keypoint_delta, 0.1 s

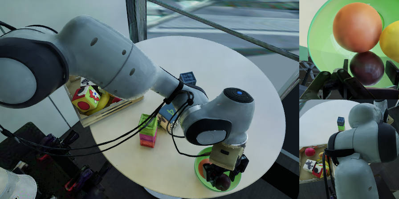R 242 693 169, 8 94 -33, 97 0 23, 64. Camera 758, 0 81 59, 100 0 0

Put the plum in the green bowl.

R498462509502501505493502503
